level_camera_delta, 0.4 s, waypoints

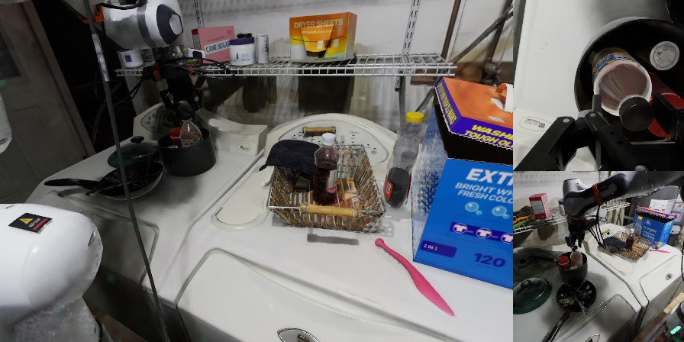R -245 273 821, 0 100 0, -99 0 14, 50. Camera 452, -4 51 86, 100 7 0

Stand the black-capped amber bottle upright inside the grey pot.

R499466501500500500501
